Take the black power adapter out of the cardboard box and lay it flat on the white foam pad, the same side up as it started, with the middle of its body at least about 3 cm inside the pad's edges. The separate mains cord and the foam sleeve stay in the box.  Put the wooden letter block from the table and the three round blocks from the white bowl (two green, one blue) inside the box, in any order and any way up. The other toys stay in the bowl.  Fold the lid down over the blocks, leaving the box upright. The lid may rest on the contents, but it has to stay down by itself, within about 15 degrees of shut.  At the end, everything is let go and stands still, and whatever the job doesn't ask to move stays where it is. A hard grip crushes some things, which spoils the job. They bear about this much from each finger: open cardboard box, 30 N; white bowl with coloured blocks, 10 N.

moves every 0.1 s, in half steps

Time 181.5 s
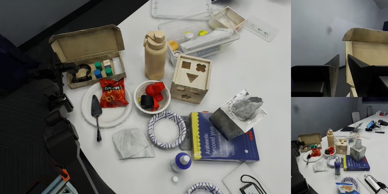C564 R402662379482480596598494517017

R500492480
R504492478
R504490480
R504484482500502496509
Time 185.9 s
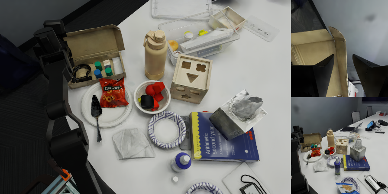C564 R419647388474538589497408539039

R581518521497494470500
R531508509499496488500
hold
hold
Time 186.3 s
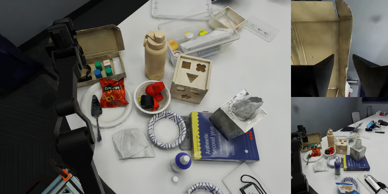C564 R426648389475541588488409539039

R500504500
hold
hold
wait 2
R497504510
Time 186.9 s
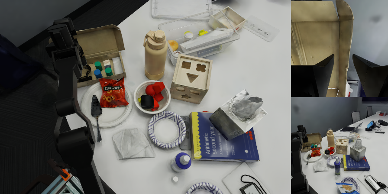C564 R426649390475541588488409539039

R492510519
R494506518
R494506520
R492506523
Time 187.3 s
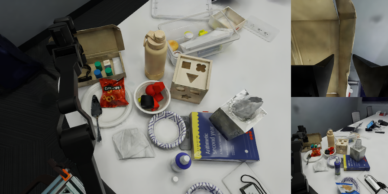C564 R425650394475541588488409539039

R494506518
R500508498496500500500
R506514482494500498500
R506510480494500498485
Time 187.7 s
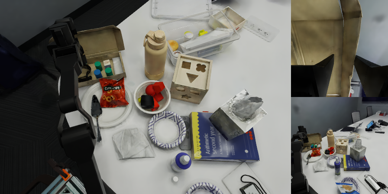C564 R425653393475544586487410542034

R503504486494500498485
R501496494496500500489
R502490500
R502492502500500500495
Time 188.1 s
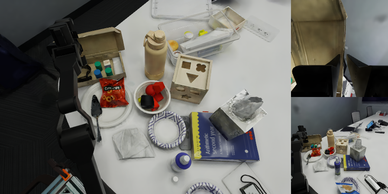C564 R425652392475546586487411544016

R500496500498500500505
R500500500498500500488
R500500500500500500488
hold
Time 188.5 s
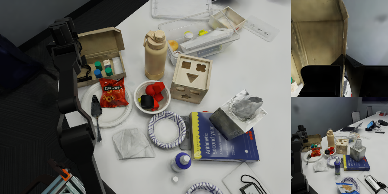C564 R425652392475546585487411544001

R500500500500500500505
hold
hold
R503498488498500498500
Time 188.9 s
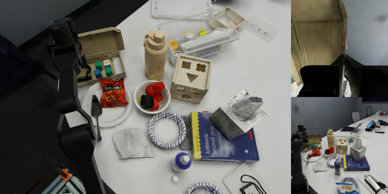C564 R425652392475546585487411544002

R506494478
R506492472496500498500
R508492473494500498500
R509496471494500498500
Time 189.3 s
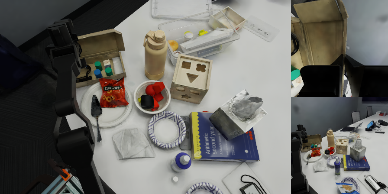C564 R426650387476549584486413547002

R509498471494500496500
R507500470494500498500
R508500473496500498500
R507500470496500498500
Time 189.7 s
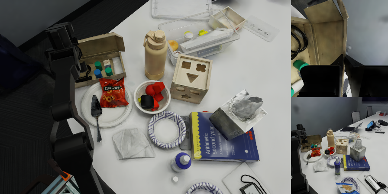C564 R428650381477552582484415550002

R504500480
R506502480496500498500
R508506477494500498500
R508508473494500498500
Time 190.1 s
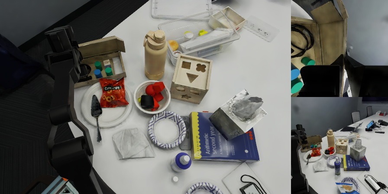C564 R429650376477555580483417552002

R508508473494500498500
R507508470496500498500
R506506480
R504510482498500498500
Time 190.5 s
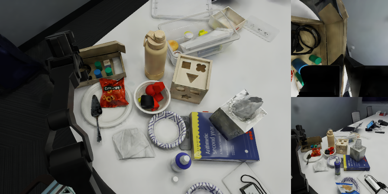C564 R431652371478557579482418554002

R506510480498500498500
R508516477496500498500
R506516474
R506516474496500498500
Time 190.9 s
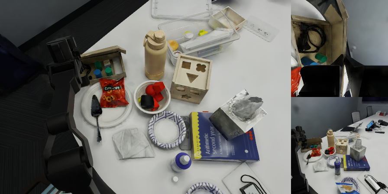C564 R432654367479559578481419556002

R504512482
R503514486
R505518486500502498500
R505524484
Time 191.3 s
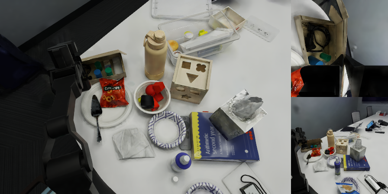C564 R433657363480560578480420557002

R505524484500504498500
R507528485
R505518488
R503518492
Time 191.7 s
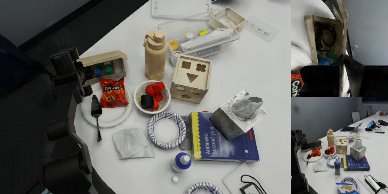C564 R434662360482560578480420557002

R500522496502502500500
R502528496
R502530496500504500500
R502530494
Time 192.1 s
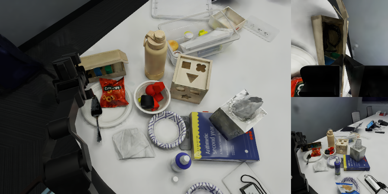C564 R434667359483560578481420557002

R500520496
R500522498500502500500
R502524500
R502530500
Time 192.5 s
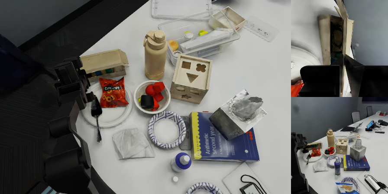C564 R434671359484560578481420557002

R500530500500502500500
R500516500
R500510498
R502510498
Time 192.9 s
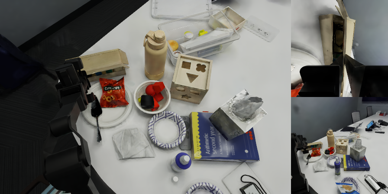C564 R434673359485559580482419556002

R502510498498500500516
R500508498498500500516
R500506498498500498508
hold
